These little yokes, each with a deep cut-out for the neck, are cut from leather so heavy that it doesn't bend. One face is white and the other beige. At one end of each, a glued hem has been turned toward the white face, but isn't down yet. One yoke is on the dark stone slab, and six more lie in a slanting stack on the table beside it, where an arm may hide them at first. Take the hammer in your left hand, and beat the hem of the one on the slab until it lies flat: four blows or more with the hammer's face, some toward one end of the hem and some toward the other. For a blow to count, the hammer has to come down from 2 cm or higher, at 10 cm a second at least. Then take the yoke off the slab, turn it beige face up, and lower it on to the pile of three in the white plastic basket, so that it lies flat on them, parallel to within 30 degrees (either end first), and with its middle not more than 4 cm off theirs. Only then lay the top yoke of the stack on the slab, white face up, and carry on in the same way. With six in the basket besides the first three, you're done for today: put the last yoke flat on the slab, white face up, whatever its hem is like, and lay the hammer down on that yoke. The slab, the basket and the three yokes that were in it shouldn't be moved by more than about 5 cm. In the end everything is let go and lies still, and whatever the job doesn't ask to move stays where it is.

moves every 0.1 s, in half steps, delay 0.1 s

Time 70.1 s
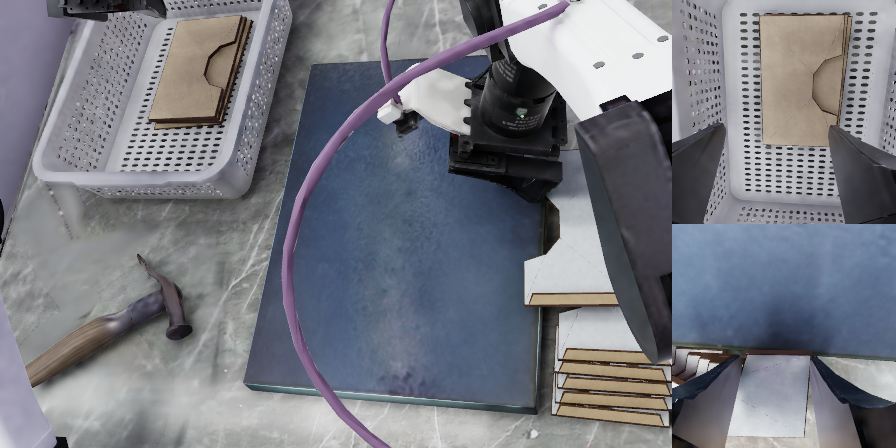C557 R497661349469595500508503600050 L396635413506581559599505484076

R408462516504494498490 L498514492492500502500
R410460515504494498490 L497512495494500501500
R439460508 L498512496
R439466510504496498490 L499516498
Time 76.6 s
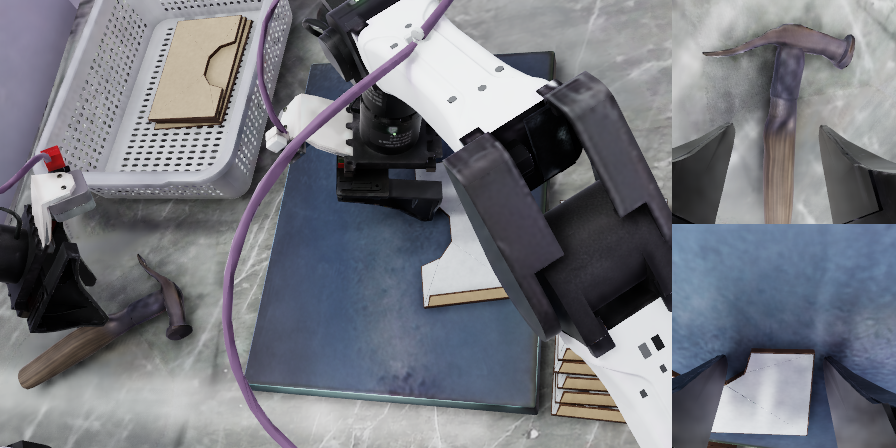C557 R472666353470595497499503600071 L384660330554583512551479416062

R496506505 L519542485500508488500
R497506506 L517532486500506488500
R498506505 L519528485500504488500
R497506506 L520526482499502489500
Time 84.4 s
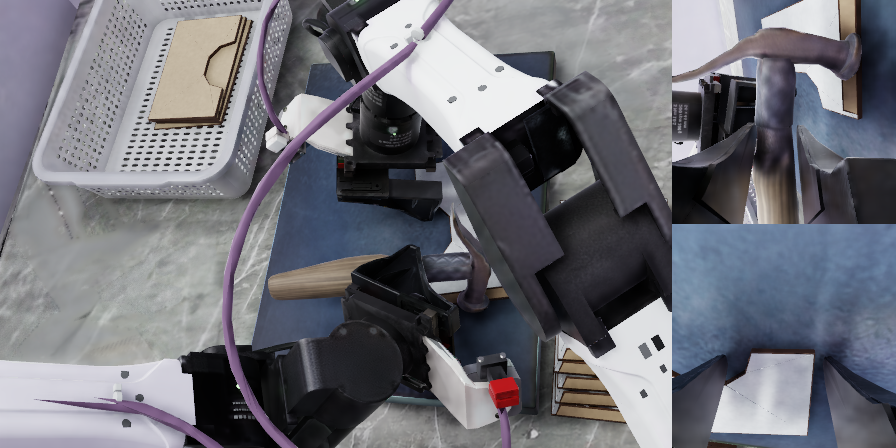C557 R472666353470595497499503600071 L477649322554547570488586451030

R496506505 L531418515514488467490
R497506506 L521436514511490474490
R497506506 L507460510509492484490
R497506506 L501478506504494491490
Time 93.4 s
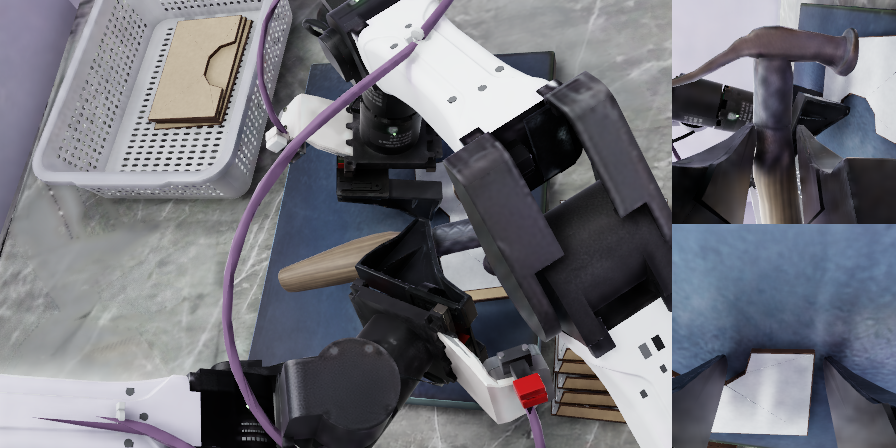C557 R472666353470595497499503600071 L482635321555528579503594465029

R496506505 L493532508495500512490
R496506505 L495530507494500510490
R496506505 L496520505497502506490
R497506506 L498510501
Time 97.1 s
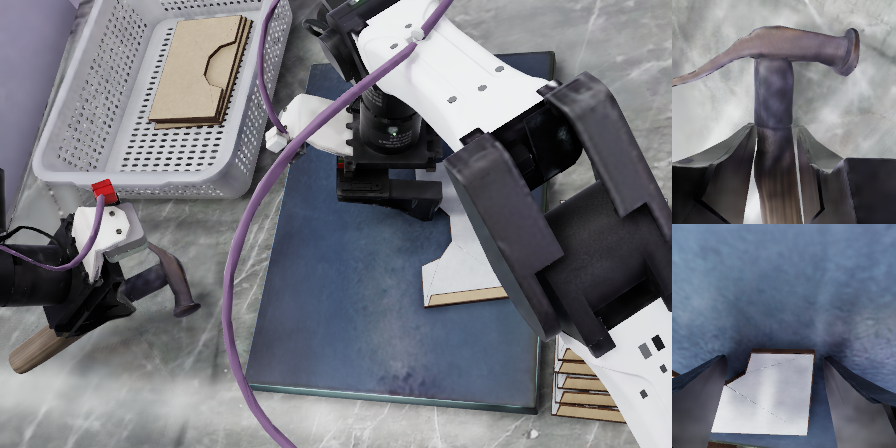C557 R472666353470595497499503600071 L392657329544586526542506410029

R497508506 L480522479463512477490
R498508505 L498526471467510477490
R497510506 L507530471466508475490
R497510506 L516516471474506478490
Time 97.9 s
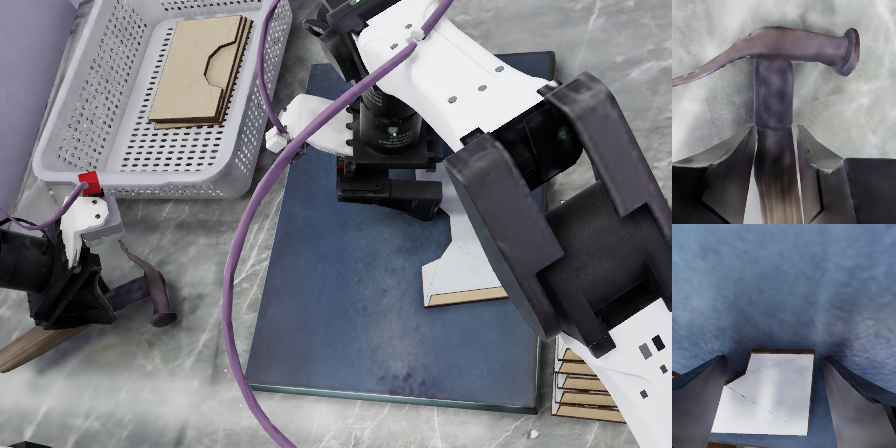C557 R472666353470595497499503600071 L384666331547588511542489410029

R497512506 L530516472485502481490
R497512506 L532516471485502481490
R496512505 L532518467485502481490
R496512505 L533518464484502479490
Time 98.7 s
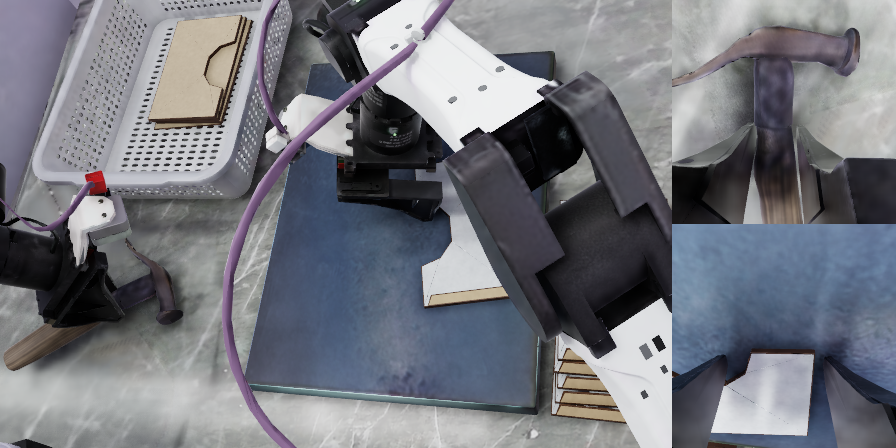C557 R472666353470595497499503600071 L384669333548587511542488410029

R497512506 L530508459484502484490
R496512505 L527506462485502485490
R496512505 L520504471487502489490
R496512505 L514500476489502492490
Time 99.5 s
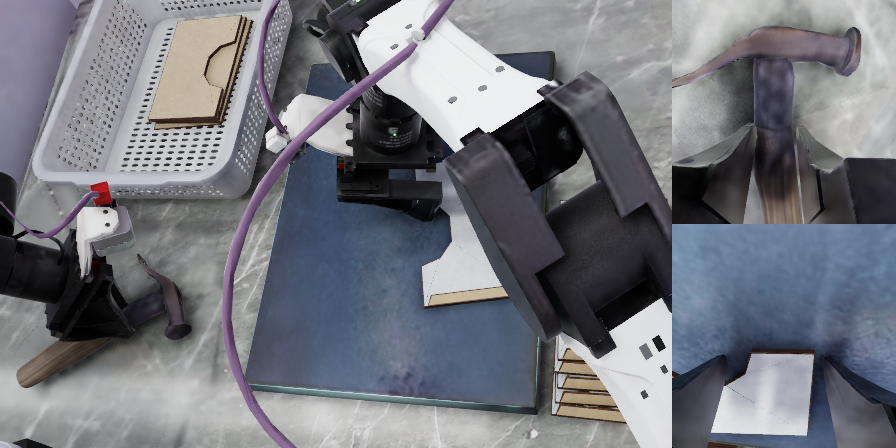C557 R472666353470595497499503600071 L387670327554584504539479411029

R497512506 L502496504
R496512505 L500498504
R496512505 L498498505
R497512506 L498498505
R498512505 L498498505
R497512506 L498498505
R496512505 L498498505
R496512505 L498498505
R497510506504498498460 L498496505503500501540
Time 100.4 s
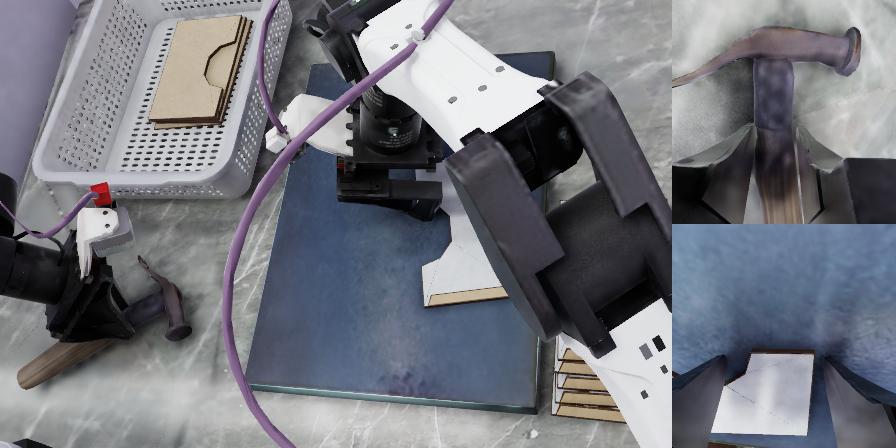C557 R472666353470595497499503600071 L388670327555584504539478411029

R496508509504498498460 L500494504503500501540
R497508504499498498460 L498492505503500501540
R501506497496498497460 L495490503502500504521
R501506497496498497460 L491476509502498504516
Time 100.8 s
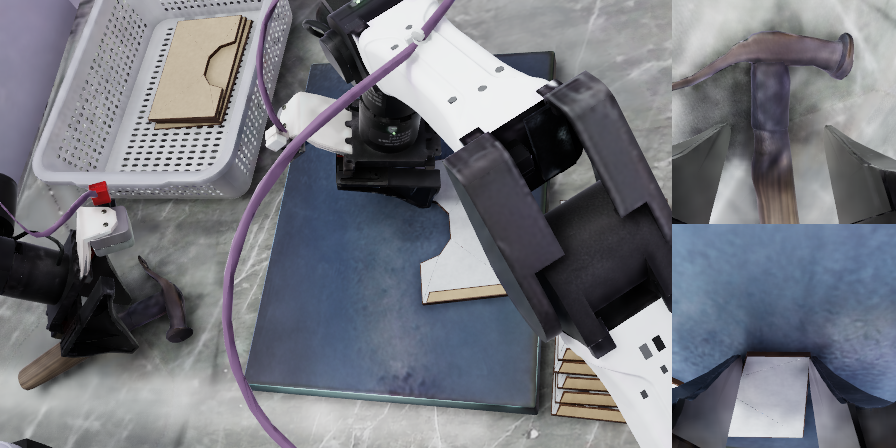C557 R472666354469595500499500600050 L389669327556583503539477411074

R501506497496498497460 L489460513499498503511
R498492496499500503490 L490434515491496496500
R498478496499500507490 L493416513484492491500
R498478496499500507490 L494436501484492491500
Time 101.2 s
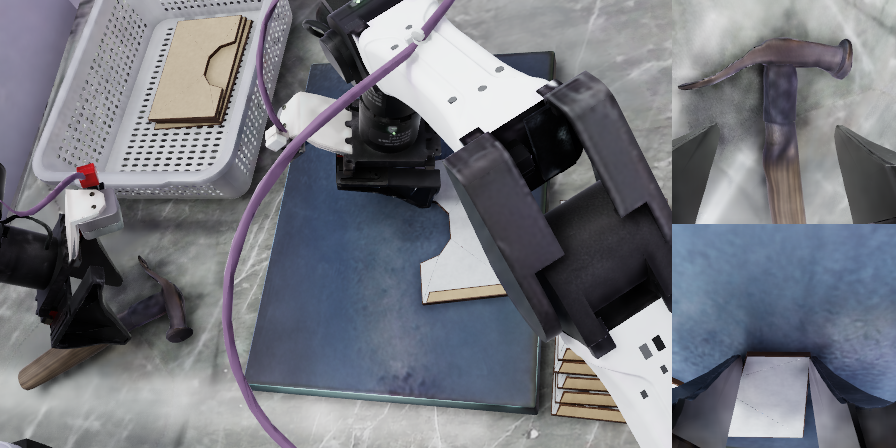C557 R472666354469595500499500600050 L388660332558582505540478411085

R494456494503504519490 L516446491471490484500
R494434494508508532490 L537452484460488476500
R496418493511510544490 L559450495455484472500
R495400496514512551490 L576450502457482471500
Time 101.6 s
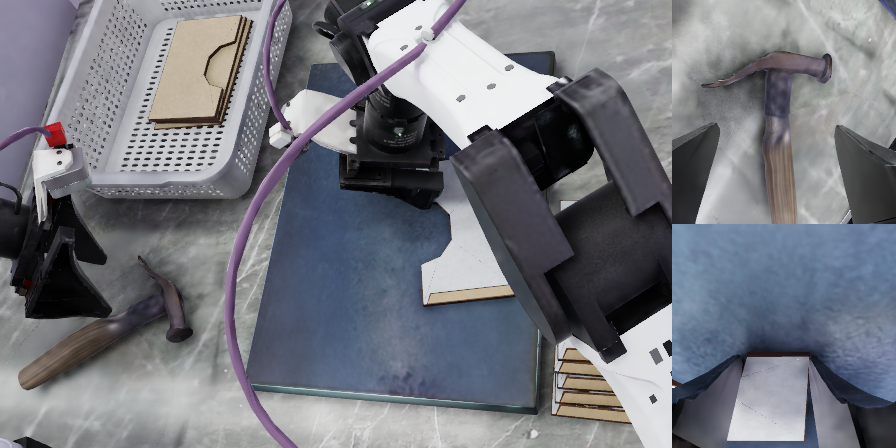C557 R473666353463593501501500600050 L390652334566576501542465416085

R491396505516512546490 L572464495463486477500
R487386509520514549490 L575464496462486475500
R482376512524512553490 L575464505462482475500
R481382511522510549490 L565468506466484480500
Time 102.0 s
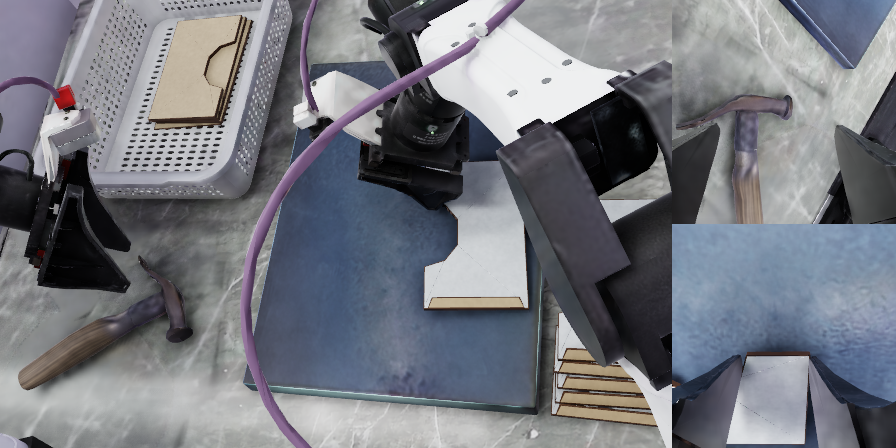C557 R475662351448585506509499600049 L401646335575566494540447425085

R484372513526512552490 L571466509465484478500
R483366519528512555490 L574464510463484477500
R483380511525510550490 L566468512467486481500
R484372513528510551490 L573468513466486480500
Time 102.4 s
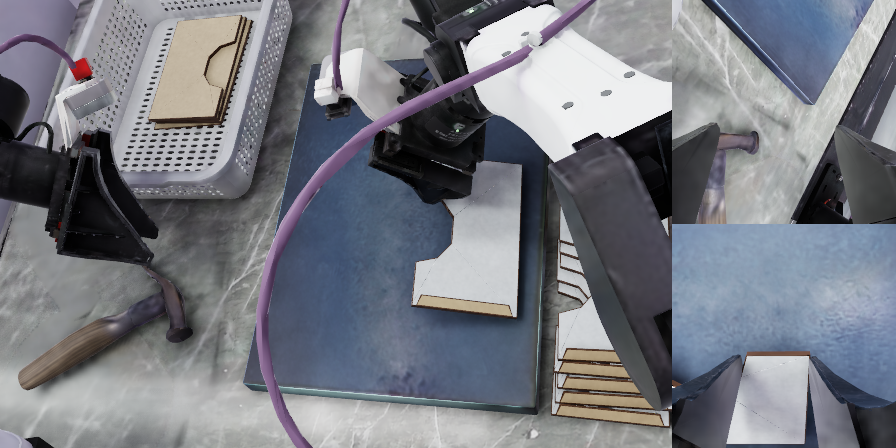C557 R476655350435575514517497598049 L412641337583555490537433436085

R484366516530510554490 L577464515465484478500
R484374513527508549490 L566470516471484480500
R487366514529508553490 L572470524472484479500
R488360516531508553490 L575470530471482477500
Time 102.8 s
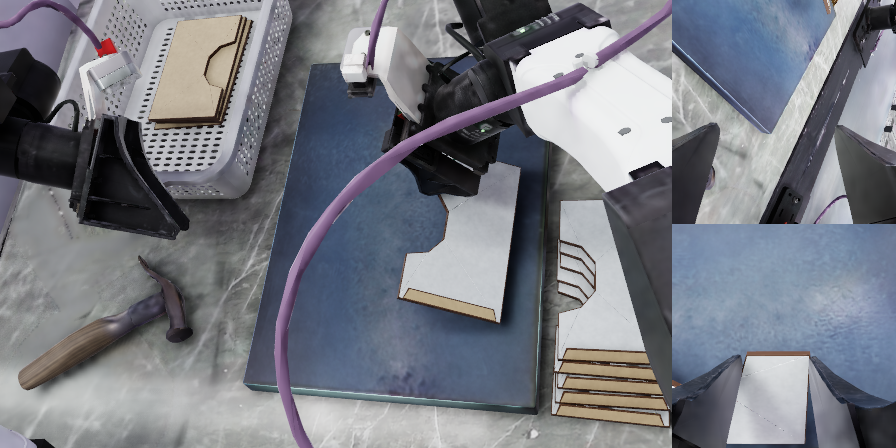C557 R477648350425561523525495597049 L422635338589545488533420450085

R489372508529506548490 L568476529475486479500
R490364510529508550490 L574474531474486478500
R490356510533508553490 L579474532471484477500
R490366507530506547490 L568480529475486479500
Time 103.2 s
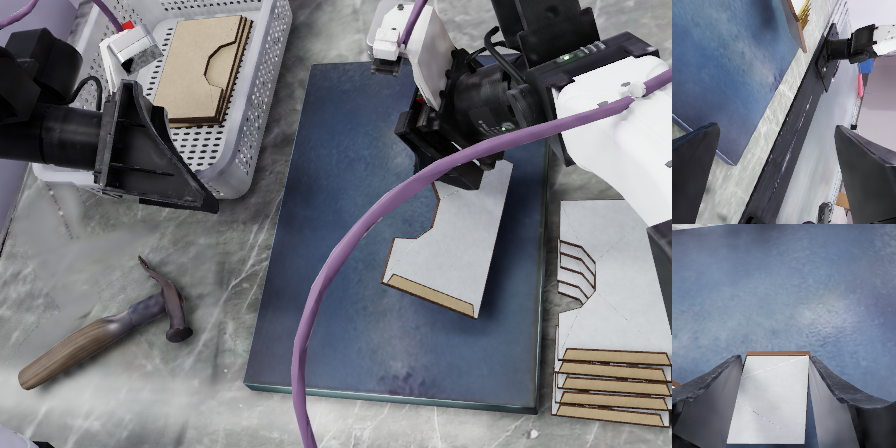C557 R477641350417546532534496594049 L432630341594533489527411463085

R495360507534506550490 L575478525474486478500
R496352509535508552490 L578466530477484474500
R498364505534506545490 L569462531483484477500
R500356504535508547490 L575450534486484474500
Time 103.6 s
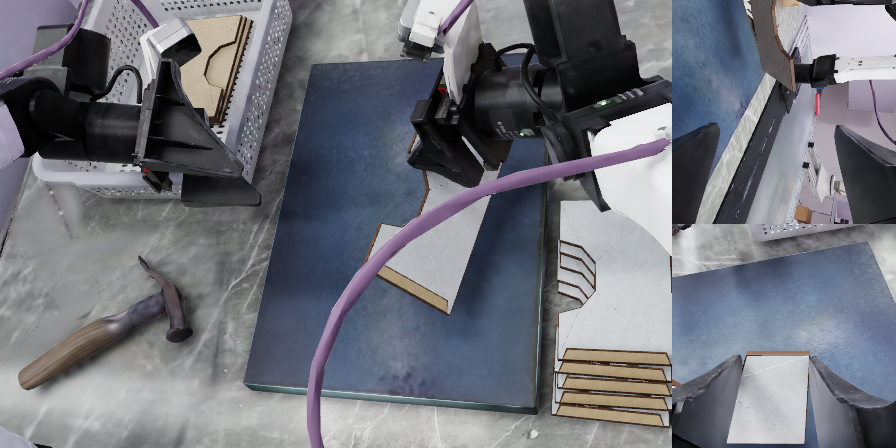C557 R478635350413529540541499591049 L443630342597523490521404482085

R500348504537508548490 L581440540487482473500
R503358501536506544490 L574444535490484473500
R504354500536508544490 L575446530490482473500
R506356499536508542490 L574456528488480474500
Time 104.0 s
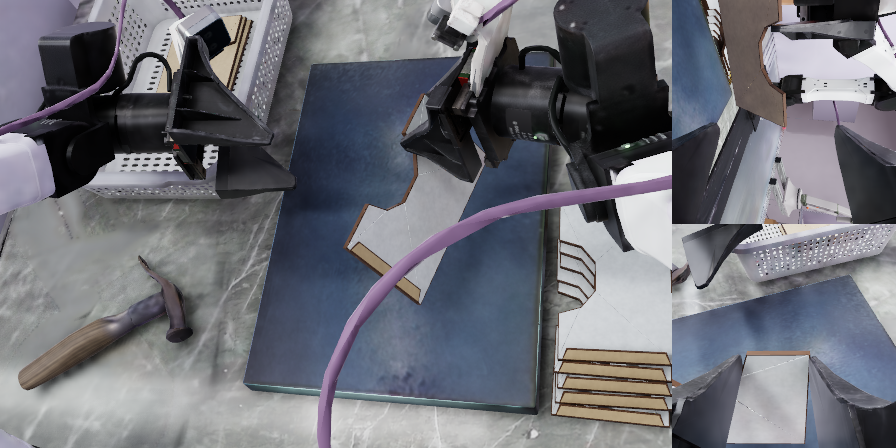C557 R479628351412511546547502588049 L452624345599511492511401492085

R507360496535508540490 L567472527488478477500
R507372496534508534490 L552480529489478481500
R511376499532510530490 L540482524496478484500
R511386499530510527490 L533484519500478487500
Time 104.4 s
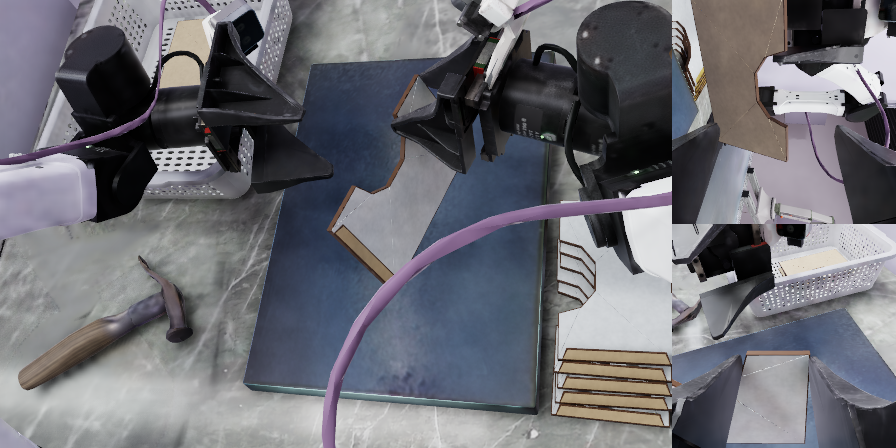C557 R479620349412496548548504588049 L460622346600503494503400502085

R513394500528512526490 L529490512501480490500
R514400501527512524490 L530498509501482490500
R515404503526512522490 L526502511501482493500
R515408503524512523490 L526504511501482493500
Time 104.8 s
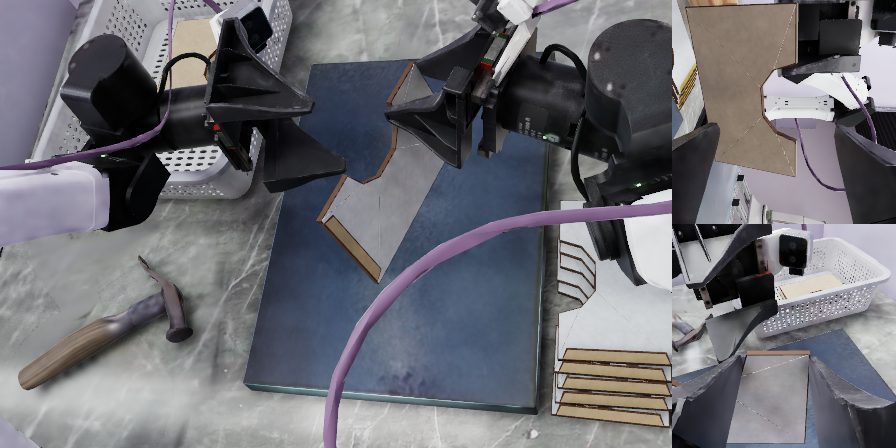C557 R479615349414487549549504587049 L463621344600500496500400504085

R516412505523514522490 L526504511501482493500
R516422505519512519490 L520504512502482492500
R515430506518512515490 L515504515503482494500
R513434507517510511490 L510504518503484494500
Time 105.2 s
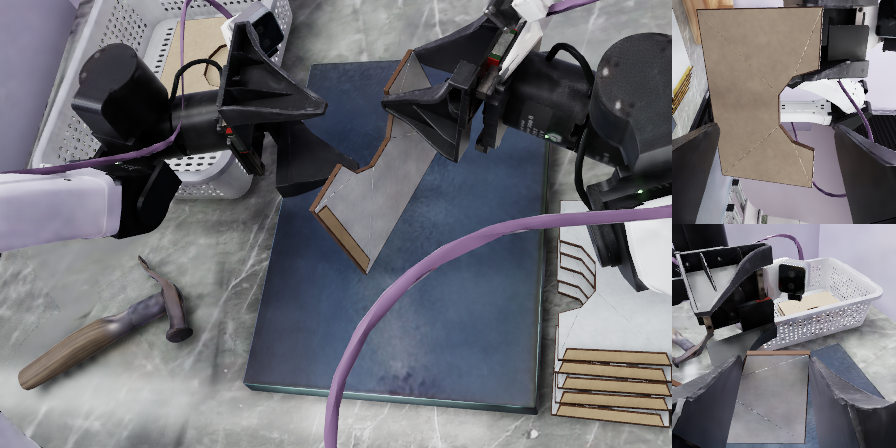C557 R479611349416481550551504586049 L465621343600499497499400506085

R513440507516510509490 L510500518504484495500
R512442505516510509490 L509500516504484495500
R512442505516510509490 L509502516504484495500
R510446506514508508490 L508502514504486495500
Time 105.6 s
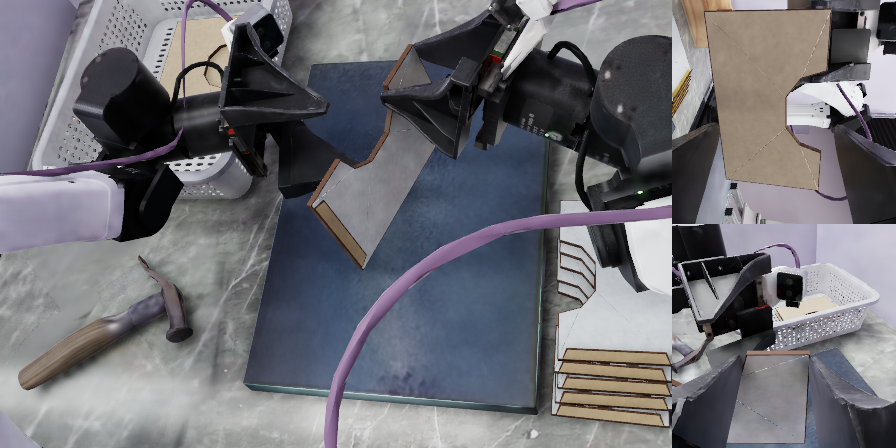C557 R480610349417479552552504585049 L466622344600498499498400506085

R508454502512506505490 L505500513505490497500
R504460500511502503490 L504498511505492497500
R502470499508500502490 L501496506
R498482501
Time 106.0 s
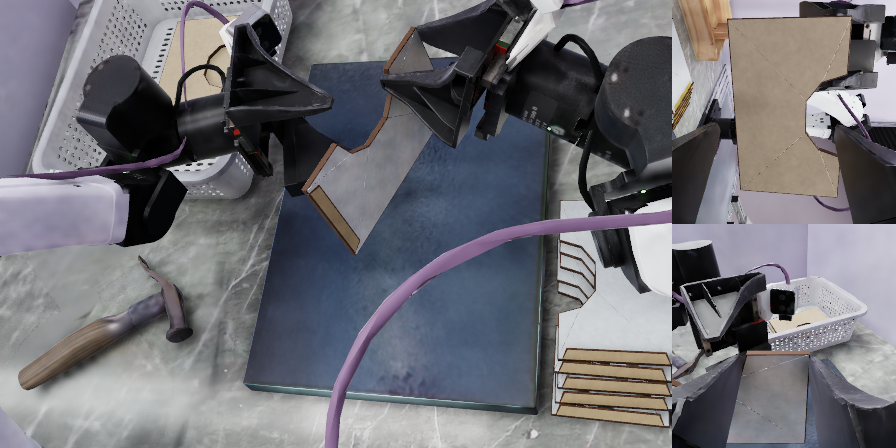C557 R481605349419474553554501584049 L466621346600497504497400504085

R499492503
hold
hold
R498504501
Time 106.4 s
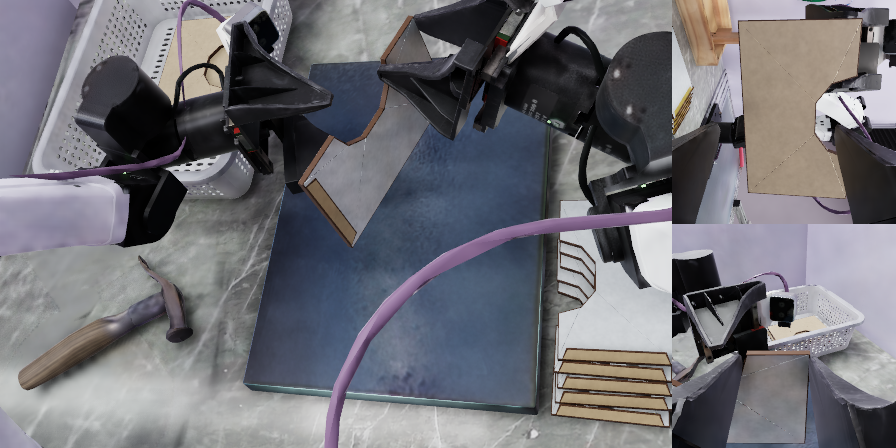C557 R481604350419473553554500584049 L466621346600496505496400503085

R498506501
R498506501
R498506501
R498506501
R498506501
R498506501
R497508499
R498508501
R498508501 L509502495494502494500
R498508501 L518502490488504486500
R498508501 L523502488488504486500
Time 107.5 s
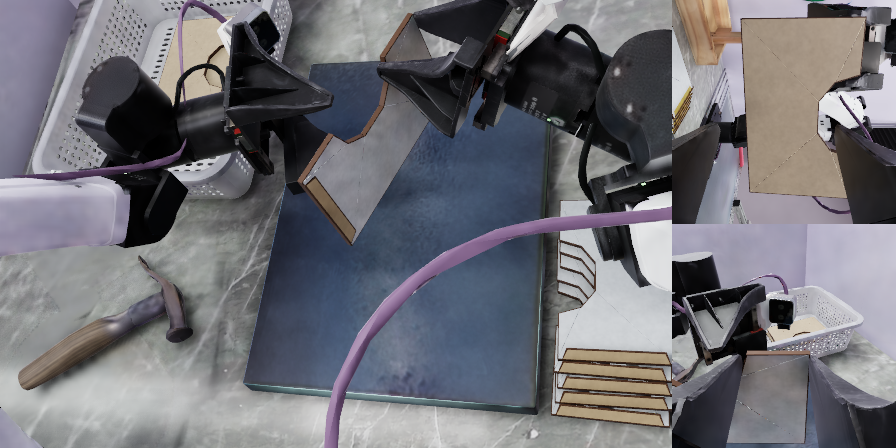C557 R481603350419473552554500584049 L467622345600495504495400505085

R498506501 L522494486492502489500
R500506500 L518480488500500491500
R500504500 L519472492504496491500
L519476494503496494500
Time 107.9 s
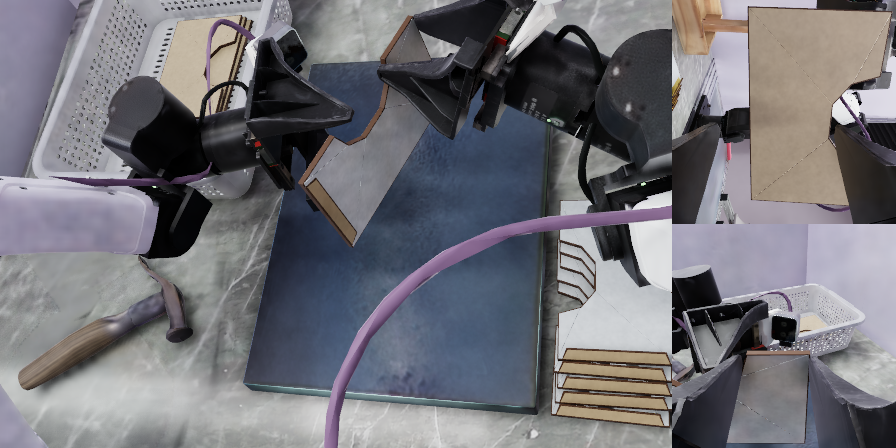C557 R481604350419474552554501584049 L471624342600493501493401510085

L519478494502496495500
L518478495503496496500
L516478496503494496500
L513478500503494496500
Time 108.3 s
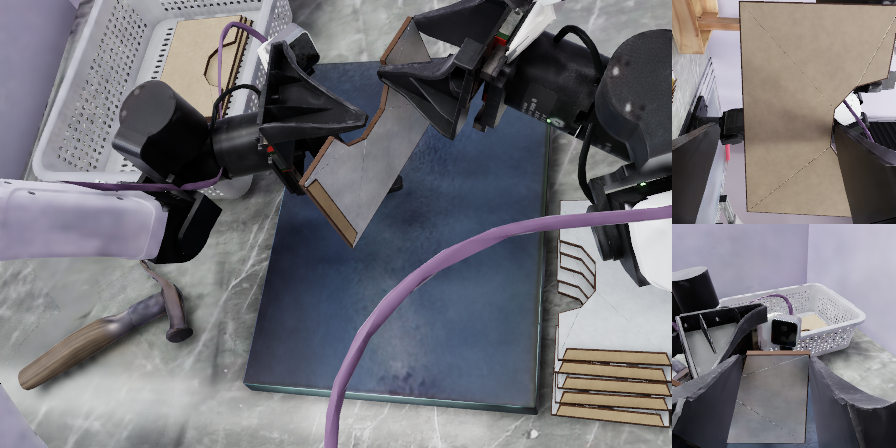C557 R481604350419474552554501584049 L474624340600492500492401510085

L512478500503494496500
L511478499503494496500
L511478499503494496500
L509478500503496496500
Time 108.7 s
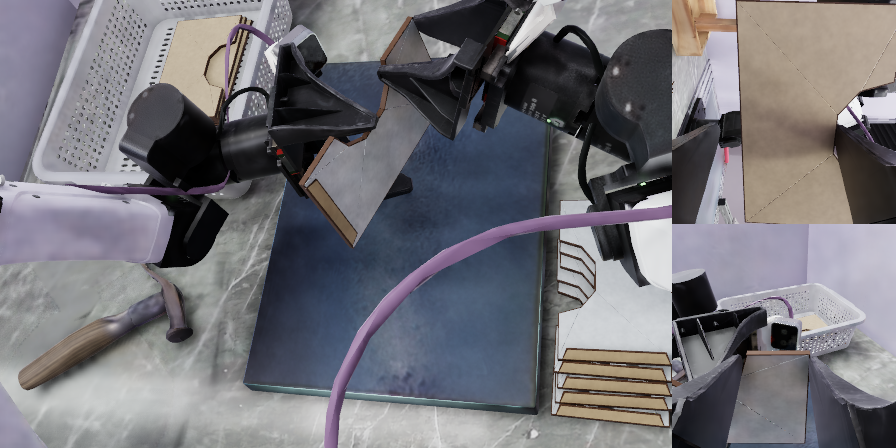C557 R481604350419474552554501584049 L476623339600492501492401510085

L504480503
L500480504
L498480505504496498500
L498480505504496498500
L498480505504496498500
L500480504
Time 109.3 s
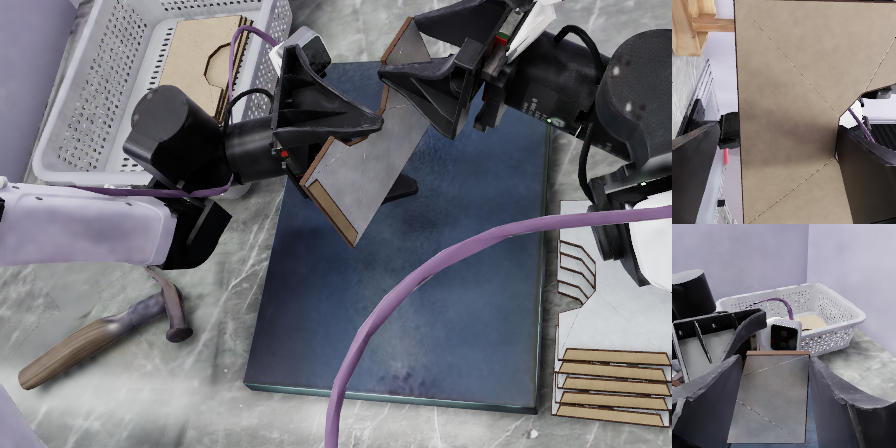C557 R481604350419474552554501584049 L477623338600492501492401510085

L499480503
L499484503
L501490502
L501498502
